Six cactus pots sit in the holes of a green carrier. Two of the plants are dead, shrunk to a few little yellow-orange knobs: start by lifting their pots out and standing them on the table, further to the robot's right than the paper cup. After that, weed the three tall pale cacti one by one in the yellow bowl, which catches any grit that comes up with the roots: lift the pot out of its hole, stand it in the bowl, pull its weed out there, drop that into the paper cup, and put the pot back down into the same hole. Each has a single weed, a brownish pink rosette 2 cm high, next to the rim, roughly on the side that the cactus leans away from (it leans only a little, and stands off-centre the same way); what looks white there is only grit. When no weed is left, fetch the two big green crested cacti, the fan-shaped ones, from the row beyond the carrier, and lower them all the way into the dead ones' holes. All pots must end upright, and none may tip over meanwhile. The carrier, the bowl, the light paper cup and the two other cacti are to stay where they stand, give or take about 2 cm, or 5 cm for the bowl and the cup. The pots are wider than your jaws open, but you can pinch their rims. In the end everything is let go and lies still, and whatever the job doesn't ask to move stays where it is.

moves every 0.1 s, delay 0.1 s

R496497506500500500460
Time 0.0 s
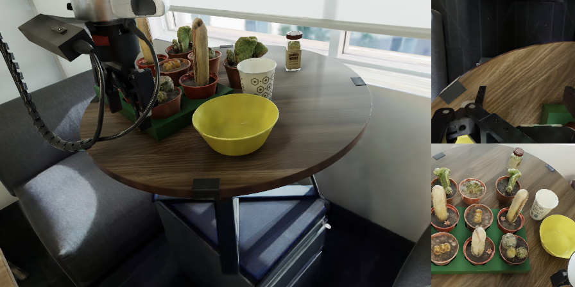C537 R455568359491600496429497570088e364454311

R493494512500500500460
R485492524500500500460
R479491535500501500460
R476490537500501500460
R473490540500502501461
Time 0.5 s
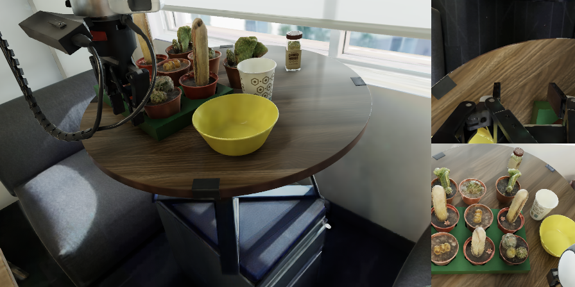C537 R452568365492600495428497569053e363454312

R472490539500502501470
R470491540501502501479
R477492528500502501488
R477493528
R476493530
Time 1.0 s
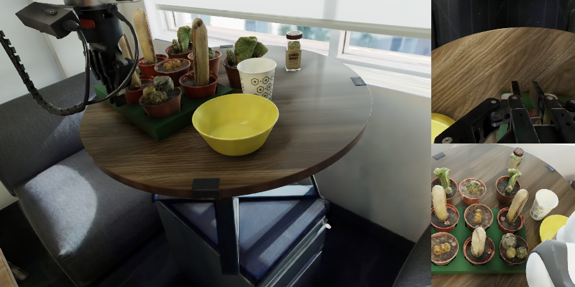C537 R444567380493600495427498569018e362454313

R472493536500503502500
R478494528
R477495530
R477496532
R473497537
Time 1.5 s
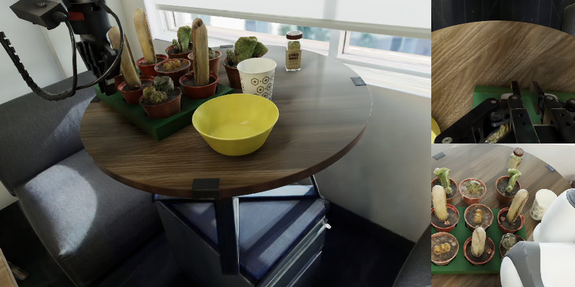C537 R436565391493600496428497569018e361454314

R479498529
R477498530500501500500
R476498532501500498500
R473498537502500496500
R479498530502500497500
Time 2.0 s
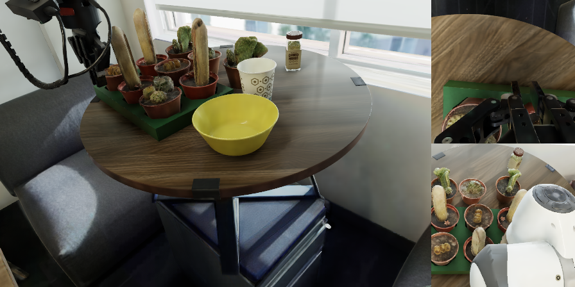C537 R427565402494600496427498568018e361454317

R478499530503499494500
R478499531504498490500
R474499535505497487500
R478500524503498489500
R480499525504498488500
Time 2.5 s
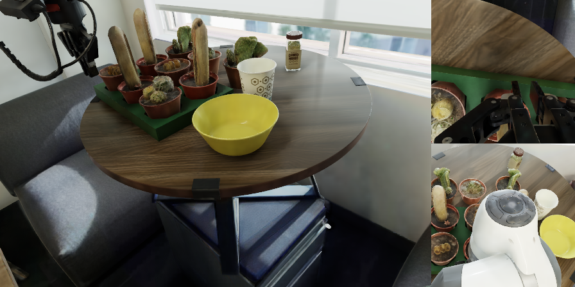C537 R418564415503600501424502565018e360454318

R484496527505497487500
R485494534506496485500
R487496525504498489500
R487497528504498489500
R490498533505497488500
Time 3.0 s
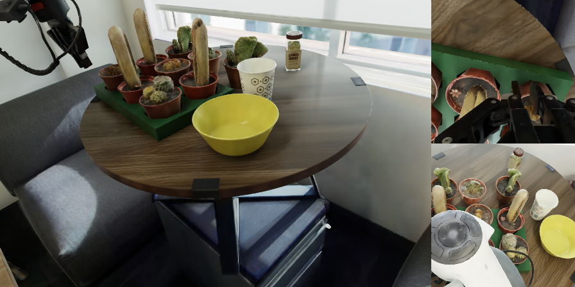C537 R412563426517598507422509562018e358454319

R490498541506496486500
R492499532505497490500
R492499534505497491500
R495499534505498491500
R496498535505498491500
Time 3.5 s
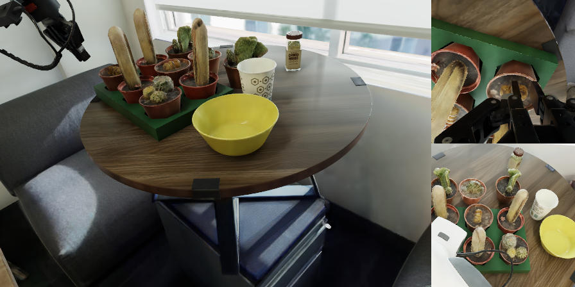C537 R407562438531594515420517558018e358454323

R495499532504498492500
R497500527504498494500
R499501523503499495500
R500501520502500497500
R500501517
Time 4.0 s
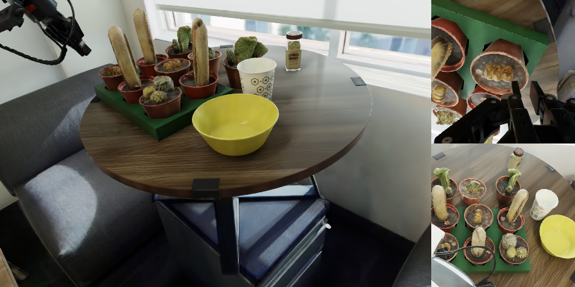C537 R405561447538590521420521556018e360455328

R500501516501501498500
R500502515
R500502514501500498500
R500502512
R501501509
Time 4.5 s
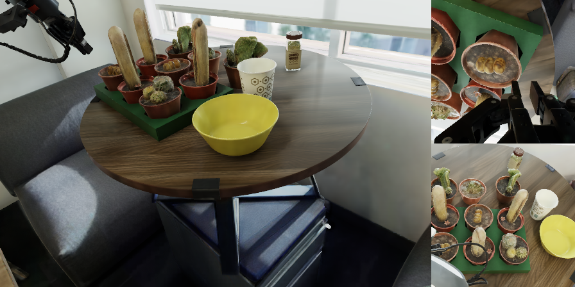C537 R404562452539589522420522556018e362456331

R501500506
R501500505
R501500503
R501500502
hold
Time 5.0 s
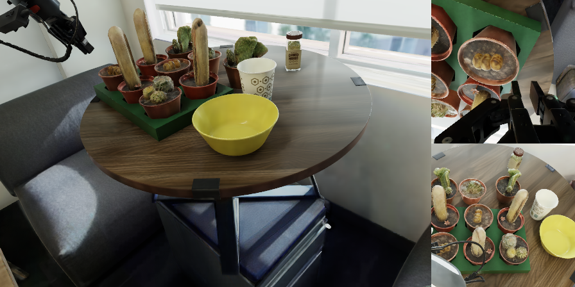C537 R404562454540589523420522556018e363456332

hold
hold
hold
hold
R503505500500501499506
R504510501500501499506
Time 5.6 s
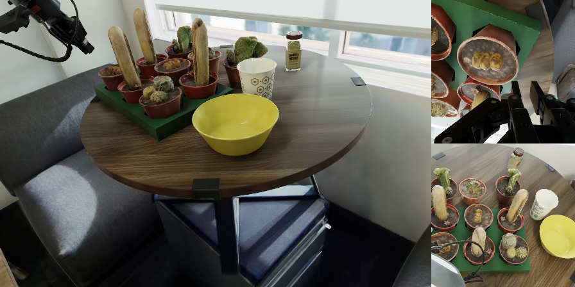C537 R405562454540589523420522556019e363456333

R507517503500500500505
R509523505
R511524507
R511523509
R510520509
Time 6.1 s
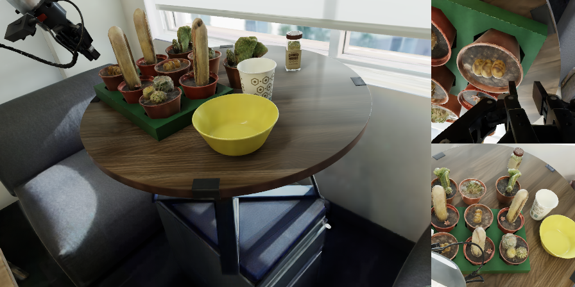C537 R407568454542588521421524557025e366457336

R508515508
R506512508
R505510507
R505509506
R505509505
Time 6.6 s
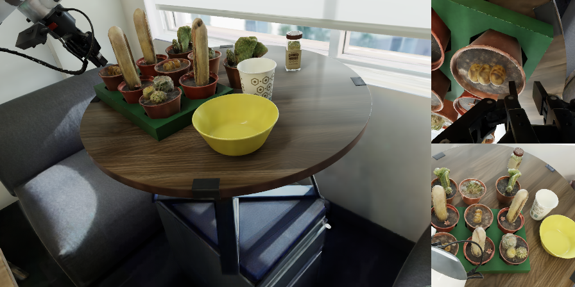C537 R410574456542589521421524557025e369459340

R504509505
R504508505
R502506504
R502504504
R501502503
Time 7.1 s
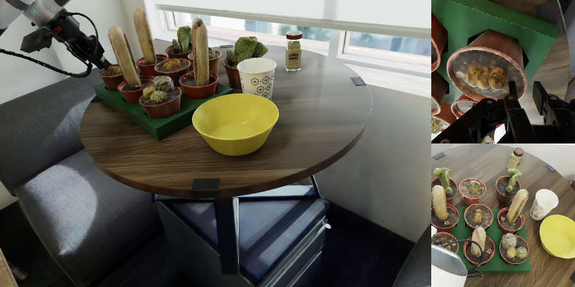C537 R411576457542589521421524557025e371460342

R501501503
R501501502
R500501502
R500501501501499501474
R500502500501500500474
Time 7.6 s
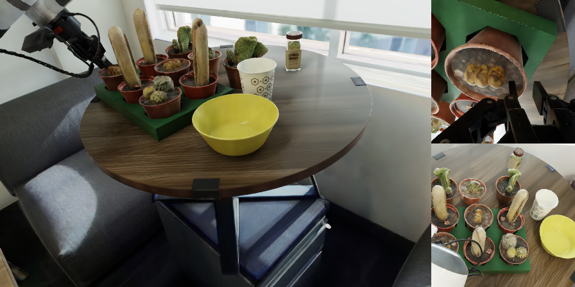C537 R411576457541589522421523557025e371460342

R499501499500500500477
R498501498500500500486
R498500498500500500495
R498500498500500500495
R498500498500500500495
R498500498
R498500498
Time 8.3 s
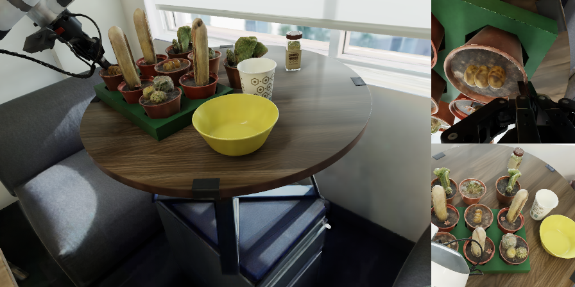C537 R412576458541588522421522557005e372460343

R498500498
R498500498
R498500498
R498500498
hold
hold
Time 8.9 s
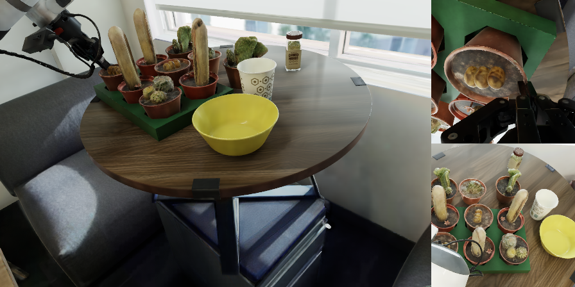C537 R411576458541588523421522557004e371460342

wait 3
R501494500
R501488500
R501478500
R501467500
R502454500
R503444499
